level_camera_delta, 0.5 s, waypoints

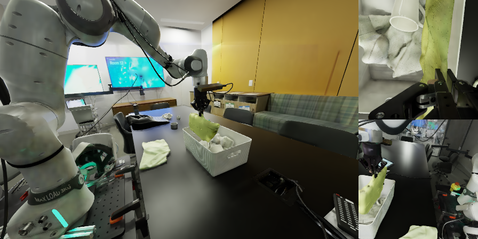R 125 191 686, 3 100 1, -92 4 -39, 9. Camera 509, -2 30 95, 100 6 0

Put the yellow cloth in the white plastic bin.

R494634496498500503491
